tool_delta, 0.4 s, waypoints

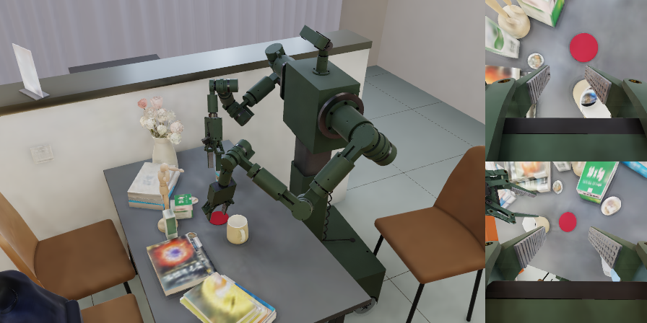R -118 1093 1550, 2 91 -41, -46 38 80, 70. L -107 1191 1364, -17 94 30, 85 -1 52, 60. Camera 1302, 0 56 83, 100 0 0

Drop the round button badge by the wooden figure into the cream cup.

R500500500500500500502 L528402577508508483501
